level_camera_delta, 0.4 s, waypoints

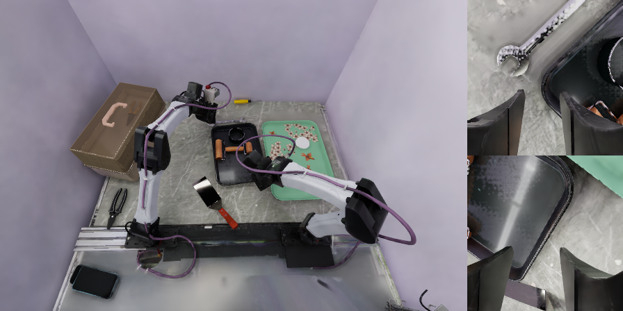R 112 774 350, 8 87 49, 52 39 -76, 52. L -96 772 661, 48 73 48, 82 -18 -54, 35. Camera 862, 2 86 50, 100 -2 0

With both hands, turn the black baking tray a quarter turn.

R511512503501504496501 L501510493497503499501
